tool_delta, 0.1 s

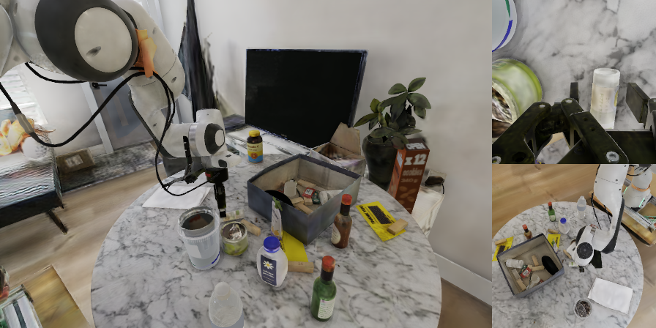R -116 534 653, 4 97 -22, -19 23 95, 51. Camera 578, -3 48 88, 100 6 0

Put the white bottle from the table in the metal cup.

R497506516500499502499
